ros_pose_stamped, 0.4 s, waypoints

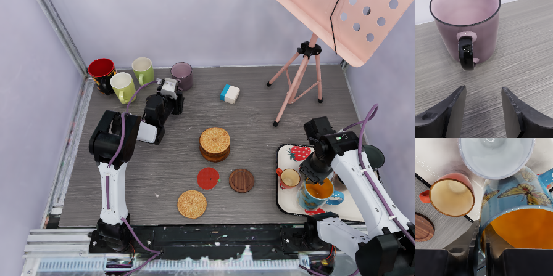R 158 -281 124, 17 -18 -97, -76 -65 -1, 7. L 542 149 57, 93 -33 -17, -34 -94 -2, 42. Camera -172 10 951, 50 2 -86, -1 -100 -2
right_pose: {position: {x: 0.1578, y: -0.2813, z: 0.1240}, orientation: {x: 0.900, y: -0.418, z: 0.117, w: 0.046}}
right_gripper: {position: 0.0068}
left_pose: {position: {x: 0.5416, y: 0.1486, z: 0.0569}, orientation: {x: 0.752, y: -0.138, z: 0.636, w: 0.103}}
left_gripper: {position: 0.0425}

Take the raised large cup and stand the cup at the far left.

right_pose: {position: {x: 0.1380, y: -0.2833, z: 0.1921}, orientation: {x: 0.902, y: -0.416, z: 0.096, w: 0.060}}
right_gripper: {position: 0.0000}
left_pose: {position: {x: 0.3878, y: 0.0872, z: 0.1020}, orientation: {x: 0.710, y: -0.367, z: 0.551, w: 0.240}}
left_gripper: {position: 0.0422}
